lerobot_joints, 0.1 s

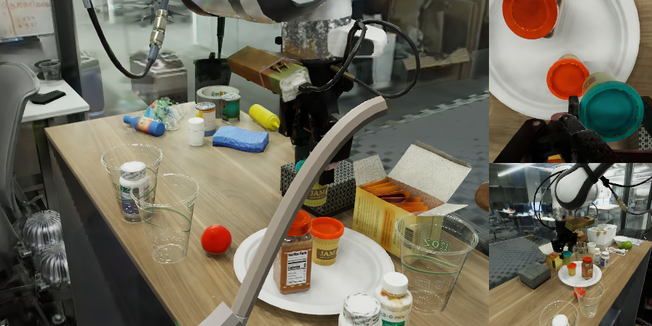R joints -1 26 9 -106 -9 132 13, 642 81 130, 3 -3 -100, 2 100 -3, 50. Camera 204 -490 472, 45 79 -42, 87 -50 0
{"j1.pos": -1.0, "j2.pos": 26.1, "j3.pos": 9.4, "j4.pos": -105.7, "j5.pos": -8.6, "j6.pos": 131.7, "j7.pos": 13.1, "grip.pos": 61}

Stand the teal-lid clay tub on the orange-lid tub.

{"j1.pos": -3.8, "j2.pos": 26.3, "j3.pos": 9.9, "j4.pos": -105.1, "j5.pos": -6.5, "j6.pos": 130.2, "j7.pos": 8.1, "grip.pos": 12}
